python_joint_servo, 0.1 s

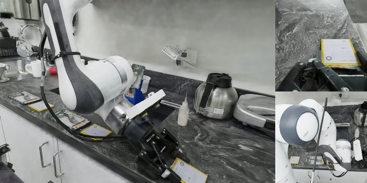R joints 8 27 -37 -142 -109 136 -12, 355 -396 14, 2 -91 -42, -100 -2 0, 64. Camera 13 -468 324, 80 49 -34, 55 -83 7
arm.servo_j([0.132, 0.465, -0.646, -2.471, -1.909, 2.375, -0.209])
arm.gripper.move(0.064)

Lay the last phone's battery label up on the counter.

arm.gripper.move(0.088)
